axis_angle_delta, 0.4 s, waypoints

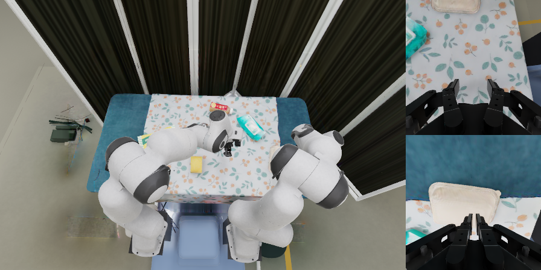R 374 -514 104, 5 27 -96, -100 7 -3, 8. L 383 -159 173, -4 -30 -95, -99 13 0, 50. Camera -104 -12 1237, 47 1 -88, 5 -100 2

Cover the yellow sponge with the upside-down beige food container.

right position: 1.2 -2.4 -0.6; rotation: 0.90 0.08 -0.42 4.0; gripper: 0.8
left position: 1.3 -6.4 -2.2; rotation: -0.98 0.20 -0.06 3.2; gripper: 5.0
